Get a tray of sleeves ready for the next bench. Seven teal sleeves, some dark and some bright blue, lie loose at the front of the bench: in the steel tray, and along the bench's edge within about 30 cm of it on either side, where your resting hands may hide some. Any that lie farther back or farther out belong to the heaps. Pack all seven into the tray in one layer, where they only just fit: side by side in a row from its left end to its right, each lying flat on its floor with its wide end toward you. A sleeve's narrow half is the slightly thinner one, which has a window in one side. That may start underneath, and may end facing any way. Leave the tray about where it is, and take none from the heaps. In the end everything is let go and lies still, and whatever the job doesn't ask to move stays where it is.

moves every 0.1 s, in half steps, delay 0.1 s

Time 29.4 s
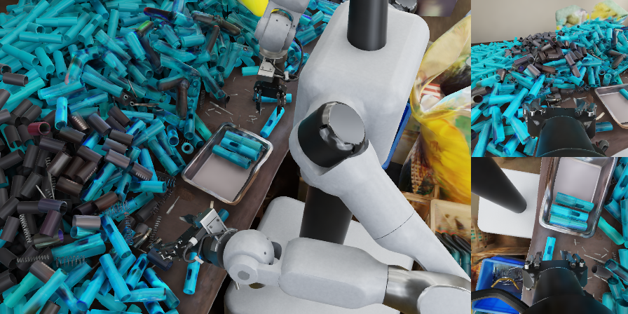C550 R523788525500600498403500526048e558647579 L458764414438557553565499576088e592716350

R520518532500528500500
R505514518502510501500e482484491
R498506506e471478486
R500500507
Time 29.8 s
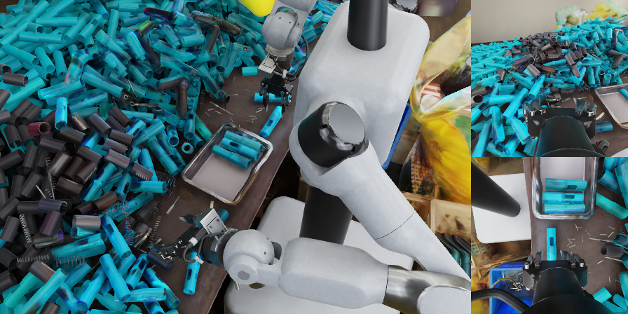C550 R528791531500600498412501548049e563647581 L458764414438557553565499576088e592716350

R498500503
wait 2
R498514503
R500528504
R502536504e445506486
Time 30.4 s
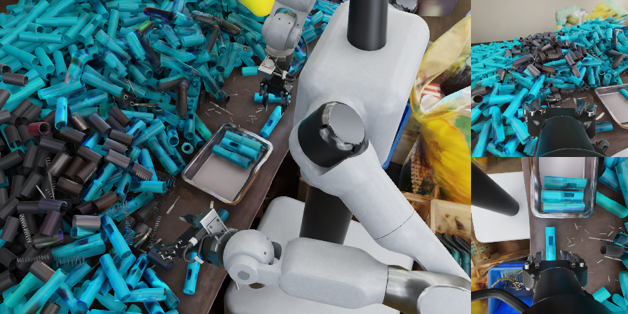C550 R528793532500600499412500548049e560647580 L458764414438557553565499576088e592716350

R501536503501500498500e435502480
R505530508
R505526503
R500512500500500500470e458490480
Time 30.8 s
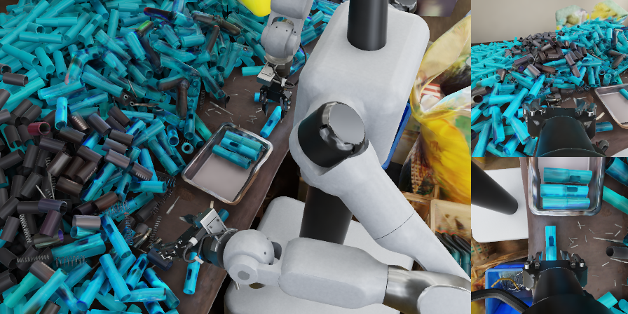C550 R528799533500600499412501548049e551648577 L458764414438557553565499576088e592716350

R498502499500500500470e450474470
R500498504503498499479
R502500504502500501491
R502500501500500500491
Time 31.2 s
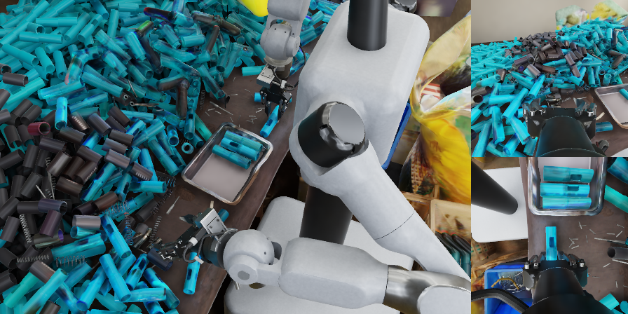C550 R528800533500600500412500547029e545646574 L458764414438557553565499576088e592716350

R503500499500500500491
hold
hold
hold
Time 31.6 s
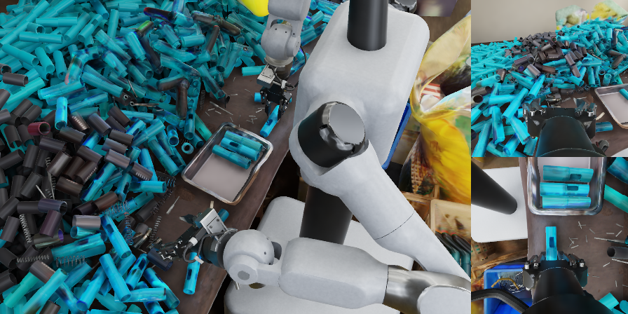C550 R528800533500600500412500548029e546646574 L458764414438557553565499576088e592716350

hold
R501480498
R499462497
R487440480500520500490e505442477
R474428462500536500490e504440472
